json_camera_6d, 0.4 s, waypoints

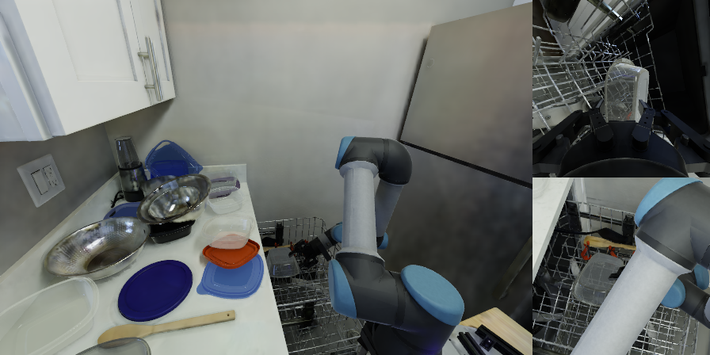R 141 408 1045, -84 55 3, -55 -83 -14, 64. Camera 540, 1 -91 -42
{"arm": {"position": [0.141, 0.408, 1.045], "rotation": [0.053, 0.128, -0.990, -0.547, -0.826, -0.136], "gripper": 0.064}}

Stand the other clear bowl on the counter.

{"arm": {"position": [0.131, 0.253, 0.964], "rotation": [-0.005, -0.123, -0.992, -0.742, -0.665, 0.086], "gripper": 0.025}}
